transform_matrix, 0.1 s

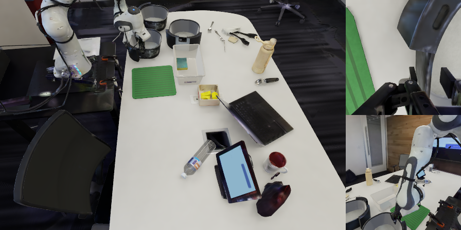R 392 232 95, 5 16 -99, 18 97 17, 36. Camera 443 -1034 1120, 7 55 -83, 99 -13 0
matrix: -0.983 0.180 0.048 0.392 0.185 0.969 0.165 0.232 -0.016 0.171 -0.985 0.095; gripper: 0.036

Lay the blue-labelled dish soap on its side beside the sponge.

matrix: -0.984 0.174 0.033 0.387 0.177 0.972 0.154 0.216 -0.006 0.157 -0.988 0.169
